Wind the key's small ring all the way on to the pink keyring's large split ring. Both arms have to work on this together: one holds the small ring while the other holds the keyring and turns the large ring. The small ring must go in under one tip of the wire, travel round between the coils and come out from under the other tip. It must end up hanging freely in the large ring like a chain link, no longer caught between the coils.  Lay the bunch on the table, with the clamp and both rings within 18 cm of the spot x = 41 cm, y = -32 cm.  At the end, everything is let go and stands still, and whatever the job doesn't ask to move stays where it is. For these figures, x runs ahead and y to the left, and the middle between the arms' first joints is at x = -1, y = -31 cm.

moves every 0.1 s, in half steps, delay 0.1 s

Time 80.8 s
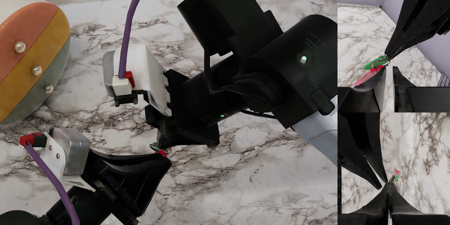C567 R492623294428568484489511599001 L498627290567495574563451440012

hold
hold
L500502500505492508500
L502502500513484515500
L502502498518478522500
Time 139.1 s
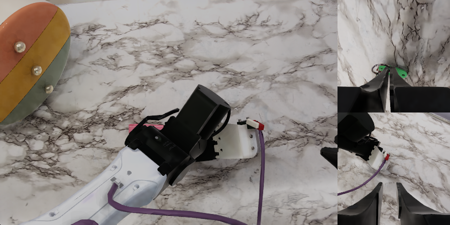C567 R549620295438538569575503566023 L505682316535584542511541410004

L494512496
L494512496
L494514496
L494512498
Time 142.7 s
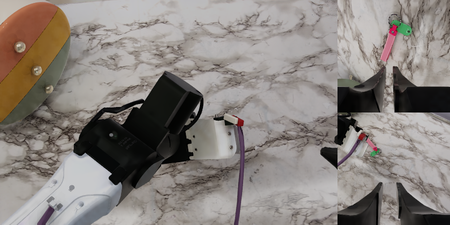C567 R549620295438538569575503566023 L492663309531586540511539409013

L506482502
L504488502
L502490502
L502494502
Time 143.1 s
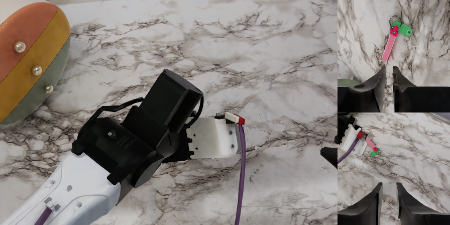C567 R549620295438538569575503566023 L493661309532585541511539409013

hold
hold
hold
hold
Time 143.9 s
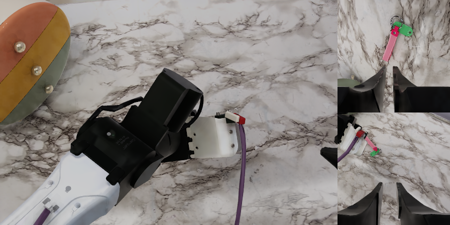C567 R549620295438538569575503566023 L493661309533585541511540409013

hold
hold
hold
hold
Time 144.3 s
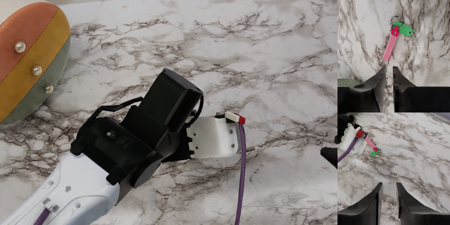C567 R549620295438538569575503566023 L493661309533585541511540409013

hold
hold
hold
hold
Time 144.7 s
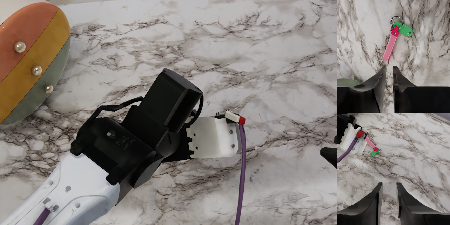C567 R549620295438538569575503566023 L493661309533585541511540409013

done
